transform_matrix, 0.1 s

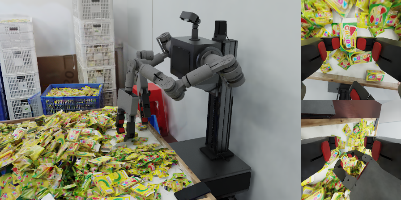R 343 69 140, 12 68 -72, 13 71 69, 106. L 486 64 37, 15 1 -99, 14 -99 1, 23. Camera 903 1675 883, -32 -88 -34, -94 34 0
right matrix: -0.984 0.130 0.125 0.343 0.180 0.711 0.680 0.069 0.000 0.691 -0.723 0.140; gripper: 0.106
left matrix: 0.979 0.140 0.145 0.486 0.140 -0.990 0.012 0.064 0.146 0.008 -0.989 0.037; gripper: 0.023

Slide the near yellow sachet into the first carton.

right matrix: -0.984 0.130 0.125 0.343 0.180 0.711 0.679 0.069 0.000 0.691 -0.723 0.139
left matrix: 0.980 0.134 0.150 0.486 0.135 -0.991 0.006 0.063 0.149 0.015 -0.989 0.041; gripper: 0.014
